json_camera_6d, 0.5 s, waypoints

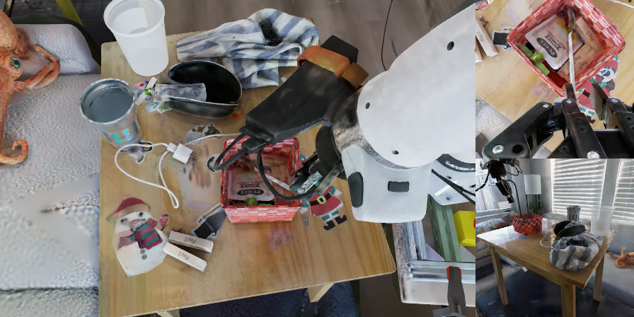R 96 18 535, -22 25 94, 67 -66 33, 24. Camera 660, -1 -45 -89
{"arm": {"position": [0.096, 0.018, 0.535], "rotation": [-0.706, -0.708, 0.019, 0.672, -0.662, 0.330], "gripper": 0.024}}

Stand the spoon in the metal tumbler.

{"arm": {"position": [0.074, 0.042, 0.629], "rotation": [-0.709, -0.704, 0.022, 0.671, -0.665, 0.328], "gripper": 0.023}}
